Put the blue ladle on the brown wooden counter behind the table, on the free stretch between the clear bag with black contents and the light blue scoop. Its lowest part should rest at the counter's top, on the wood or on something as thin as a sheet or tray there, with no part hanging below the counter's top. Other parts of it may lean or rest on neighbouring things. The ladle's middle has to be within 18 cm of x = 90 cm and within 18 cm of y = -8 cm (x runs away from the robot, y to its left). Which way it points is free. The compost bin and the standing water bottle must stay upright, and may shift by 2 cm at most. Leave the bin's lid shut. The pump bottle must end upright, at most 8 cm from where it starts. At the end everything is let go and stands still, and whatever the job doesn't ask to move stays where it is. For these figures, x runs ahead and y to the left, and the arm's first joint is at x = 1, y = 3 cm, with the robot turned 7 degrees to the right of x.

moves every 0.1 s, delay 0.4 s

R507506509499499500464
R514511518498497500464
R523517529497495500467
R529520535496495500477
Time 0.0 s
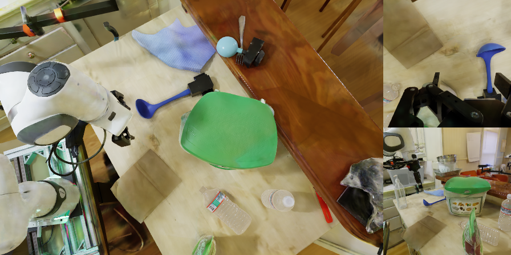C576 R455691297517598501480502598084e345595235

R534521537495495500487
R536522537495495500500
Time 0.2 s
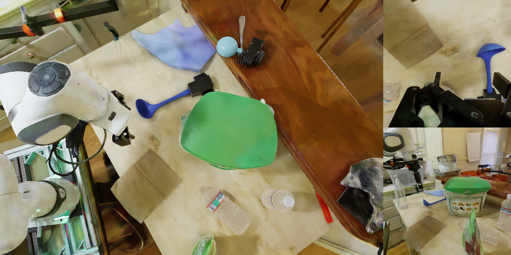C576 R455691298517598501479502598075e346594235

R538522538495495500500
R537521537495496500500
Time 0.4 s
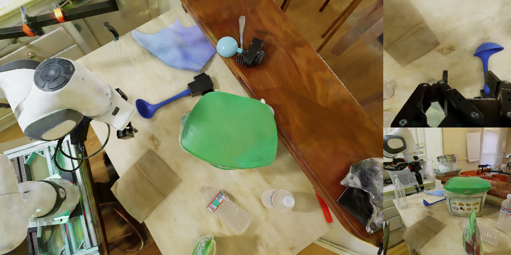C576 R457694301518598501477503597056e350593237

R537521538495496500500
R537521539496496500500
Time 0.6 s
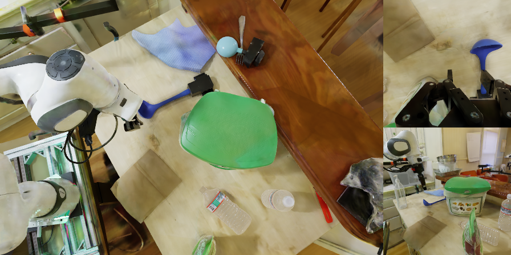C576 R460697306518598499473506596047e357590241

R537520539496495500500
R537521540497495500500
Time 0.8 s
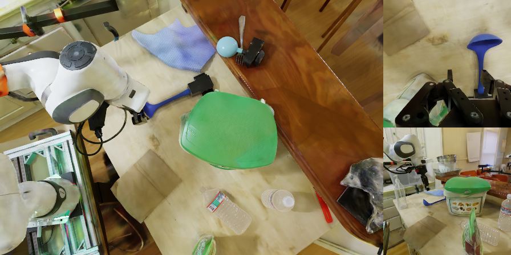C576 R464700311519598497471508595047e365589246

R537521540497495499500
R536520538497496499500
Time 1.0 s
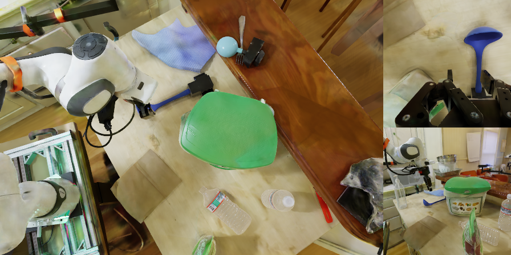C576 R468703316519598495468511594047e373588249

R529515529498498500500
R525512525498498500500
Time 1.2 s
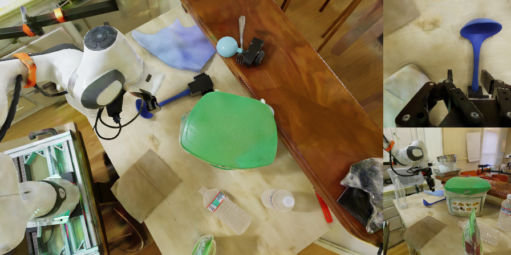C576 R472706321519598494465513593047e381589253

R522509521
R519507518497498499500
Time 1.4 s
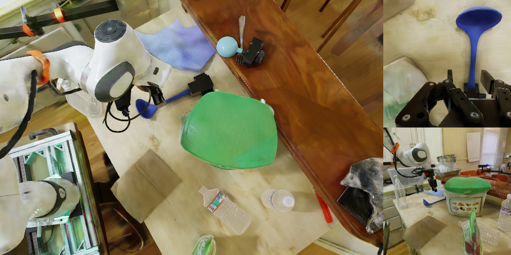C576 R476709326520598492462515591047e389590255

R516506516497499499500
R513504513496499500500
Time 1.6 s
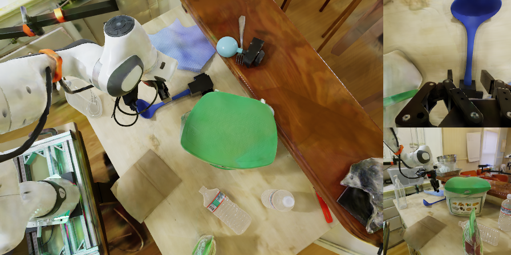C576 R480712331520598492461515591047e396592258

R511503511497500500500
R510502510497500499500
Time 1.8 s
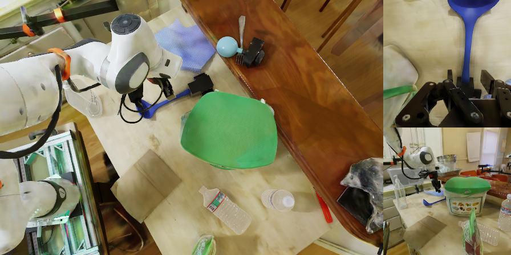C576 R482714334520598493459515590047e400593259

R510501508497500499500
R509501508497500499500
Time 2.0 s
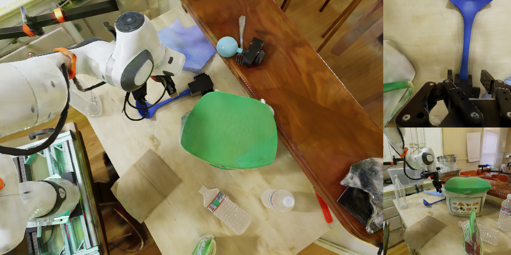C576 R484715336520598492458516590047e404594260

R509501507497500499500
R508500504497500499500
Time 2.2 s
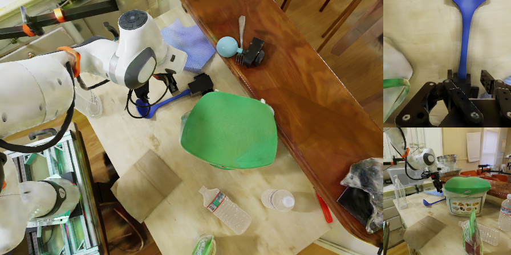C576 R485716337520598492458516589047e406595261

R506499502497500499500
R505498500497501499500
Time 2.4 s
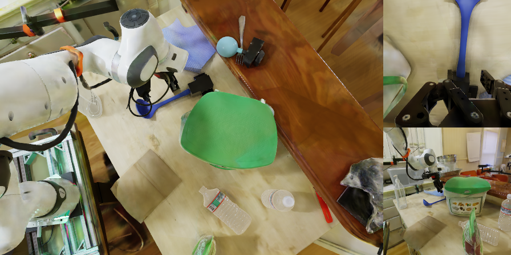C576 R486717339520598492457516589047e407596262

R505497499497501499500
R504496499497501499500
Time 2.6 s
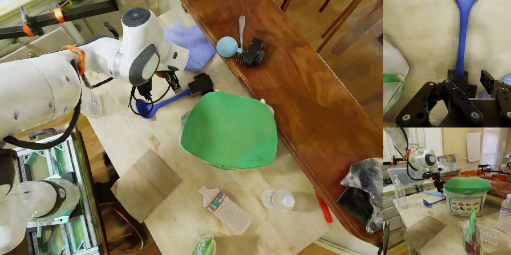C576 R487717340520598492457516589047e408597262

R504497499
R503498500
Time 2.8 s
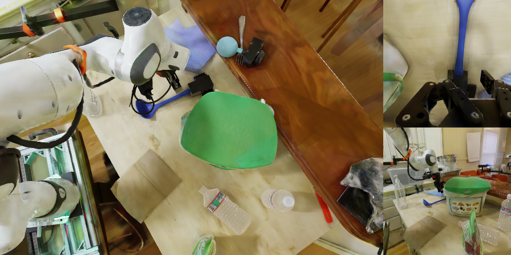C576 R487718340520598492456517588047e409597263

hold
hold
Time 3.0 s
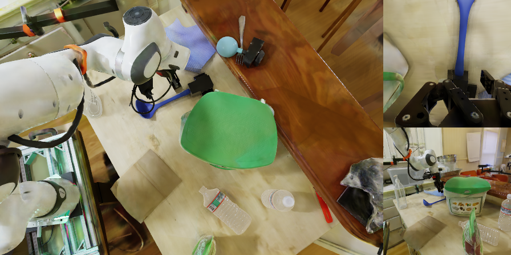C576 R487717340520597490457518588047e409597263

hold
hold
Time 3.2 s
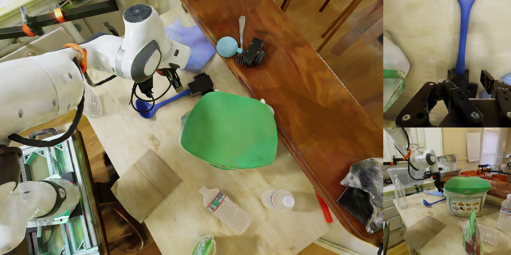C576 R488717340521597489457519588047e410598263

hold
hold
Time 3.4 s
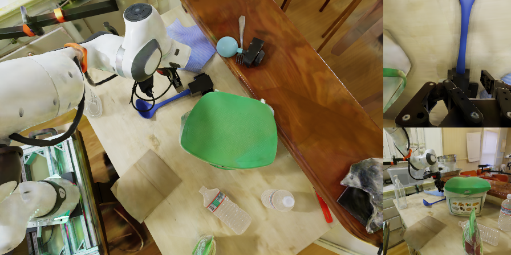C576 R488716340521597489457519588047e410598263

hold
R504514500
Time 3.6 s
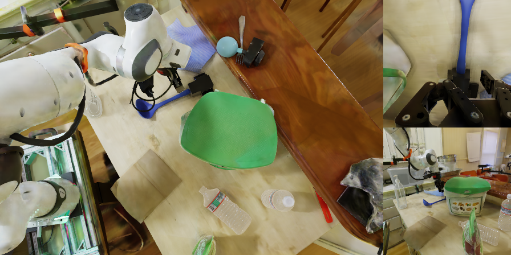C576 R488717340521597489457519588047e410598263

R508526500
R511534501
R510531504
R510528506
R509523506503500500500
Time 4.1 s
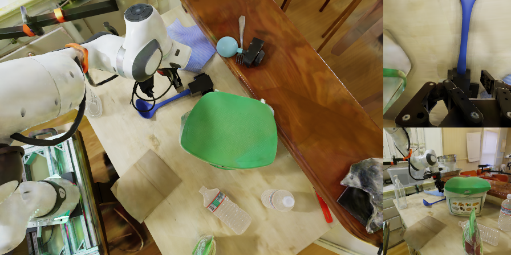C576 R489718340521597488458520588047e411598264

R507519506503500499500
R506516505503500499500
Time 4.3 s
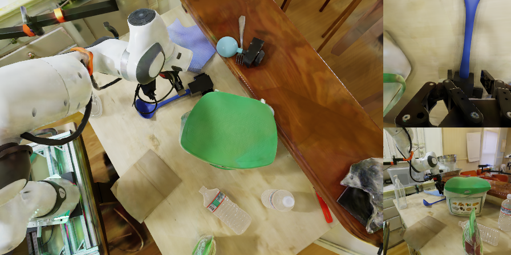C576 R490722339521597487458521588047e413600265

R505514505
R504511505
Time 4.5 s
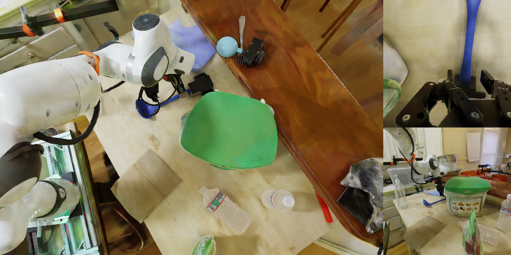C576 R491727339520597486458521588047e416602266

R504510505
R504510505
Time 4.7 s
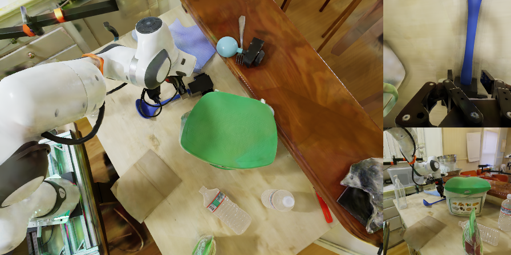C576 R492730339520597486458521588047e418603266

R504510505
R503508505
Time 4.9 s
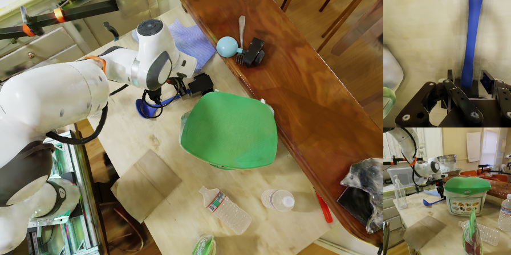C576 R492732338520597486458521588047e419604267

R503506505
R502503505
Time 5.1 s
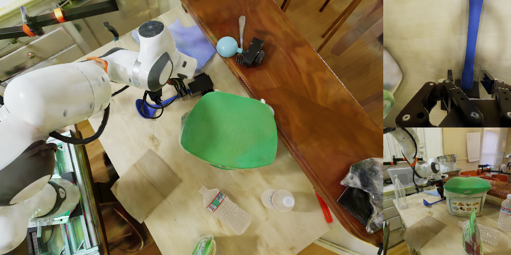C576 R493733338520597486458521588047e420605267

R502501505
R502501505
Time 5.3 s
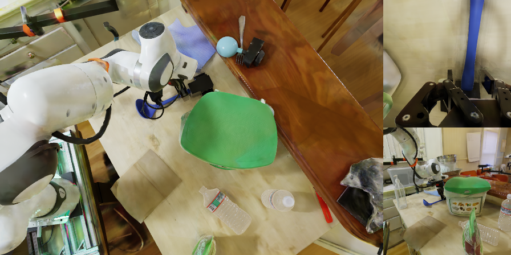C576 R493734338520597486458521588047e420605268

R502501505503500499460
R501501503502500500460
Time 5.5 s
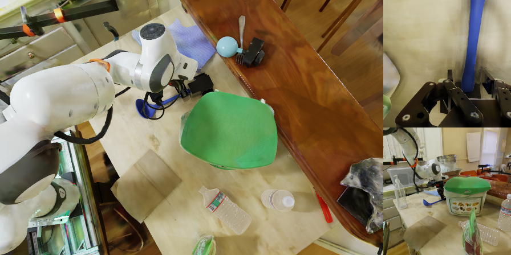C576 R493735338520597486458521588047e421605268

R500501502501500500460
R499501501501500500466
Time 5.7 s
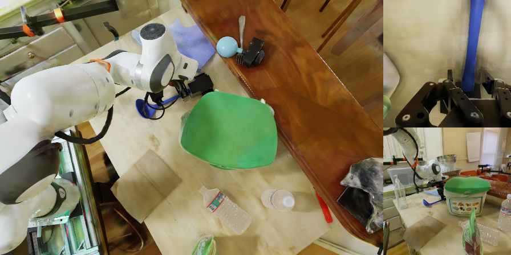C576 R493735339520597487458521588047e421606268

R499500500501500500476
R499500500500500500478
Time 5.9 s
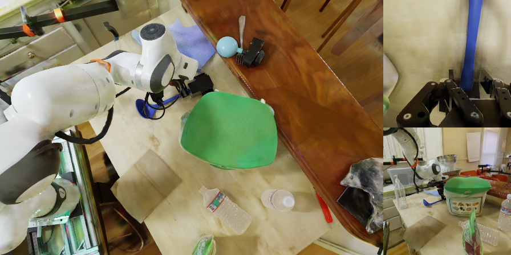C576 R494735339521597488458520589038e421606268

R499500499500500500478
R499500499500500500478
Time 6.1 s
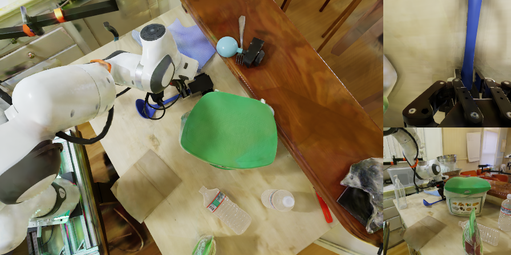C576 R494735340521597488458520589023e421606268

hold
hold
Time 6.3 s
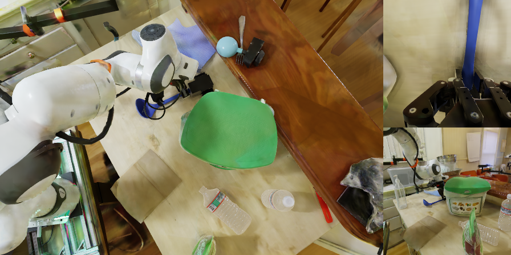C576 R494735340521597489458519589022e421606268

hold
hold
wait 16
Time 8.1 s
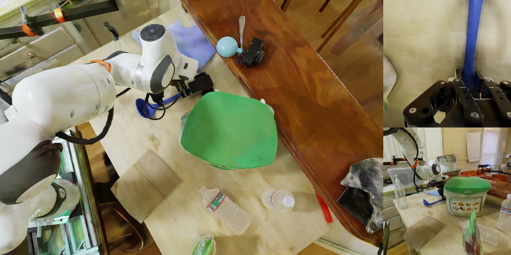C576 R494735340521597489458519589021e421606268

R499490498
R499480497
R500461496500498500490
R501443495500496500490
R501426492499491499490
R501416489498488499490
R500413487497484498490
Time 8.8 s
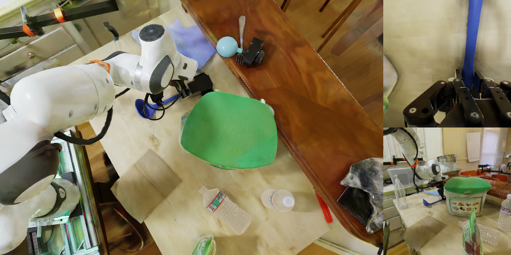C576 R493735339521597489458519589021e420605267

R500413486497482498490
R501415485497479497490
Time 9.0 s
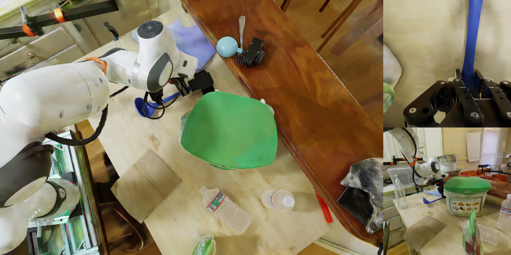C576 R494728340522597490456519588021e417603266

R503417485497478497490
R507420485497476497490
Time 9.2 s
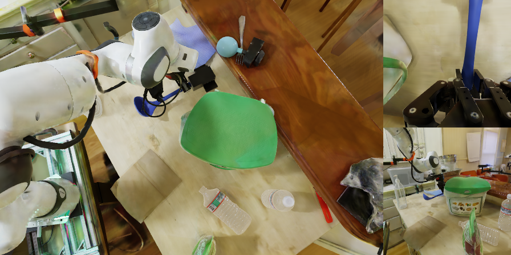C576 R495717339525597491452520585021e412599263

R510421486497475497490
R518426486497474497490
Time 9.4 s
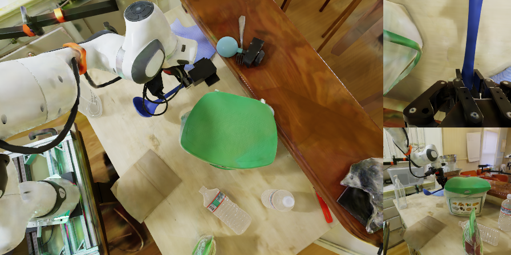C576 R496705338528596492445522580021e405595260

R526429486497474497490
R534442488497475498490
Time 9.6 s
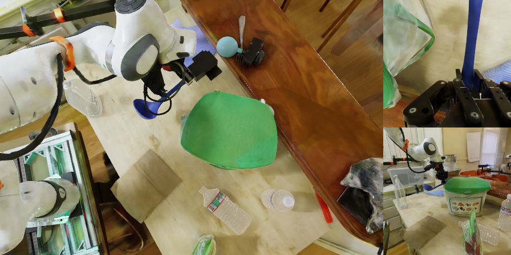C576 R497693336531595495437525574021e399592258

R540454490498477498490
R539466494498480499490
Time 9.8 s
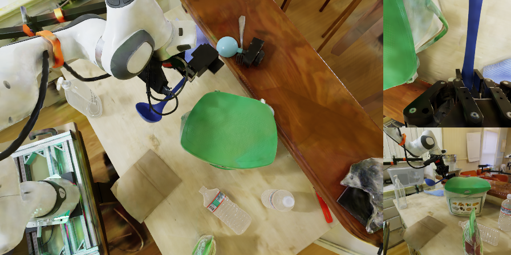C576 R499683334534594497429528565021e393591256

R542475496499480499490
R547480500500480499490
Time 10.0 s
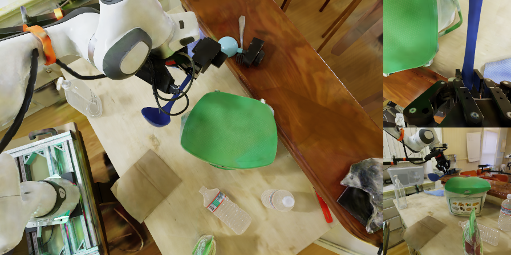C576 R503674331537593500423531555021e390590254

R548484502501480499490
R553488503501480499490
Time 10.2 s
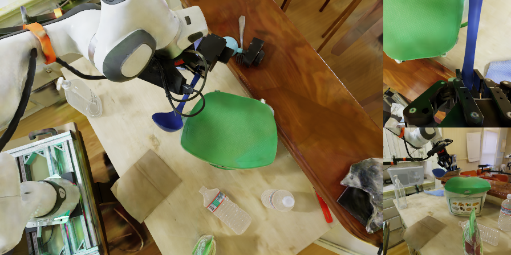C576 R508667328539592502418534546021e390590253

R556491503501480498490
R556492504501480498490
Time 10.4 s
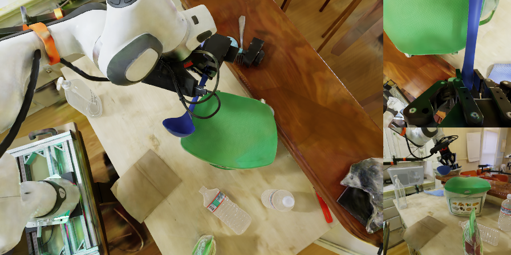C576 R513664326540591503415536539021e391590253

R557495504502480498490
R558497504502480498490
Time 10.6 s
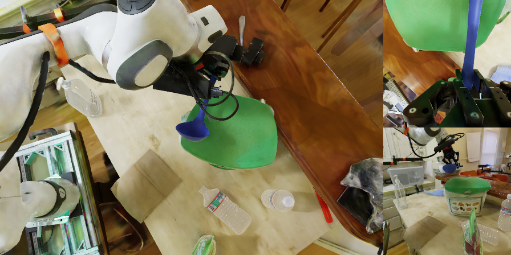C576 R519663324541591506412537531021e394590253

R558498503502480498490
R559499503502481497490
